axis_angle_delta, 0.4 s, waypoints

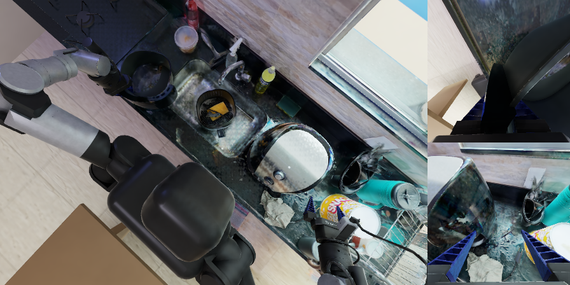R 338 -410 393, 75 33 -57, 38 -92 -4, 103. L 164 523 241, 6 -2 -100, 94 -32 7, 33. Camera 161 -4 1153, 10 7 -99, 66 -75 1

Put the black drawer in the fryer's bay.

right position: -8.7 0.8 -4.6; rotation: 0.98 0.12 0.17 11.8; gripper: 4.8
left position: 1.7 -9.2 0.1; rotation: -0.03 0.01 -1.00 13.2; gripper: 0.0
